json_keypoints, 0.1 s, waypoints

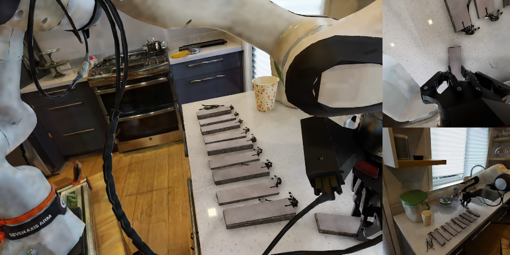R 546 -431 12, 0 0 -100, 76 65 0, 36. Camera 241 -516 369, 33 80 -49, 87 -46 -17
{"arm": {"points": [545.9, -430.9, 132.2, 524.6, -449.4, 12.3, 567.2, -413.4, 12.2]}}

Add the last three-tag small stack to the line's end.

{"arm": {"points": [538.5, -427.9, 154.0, 530.7, -434.8, 34.0, 546.0, -421.9, 34.0]}}
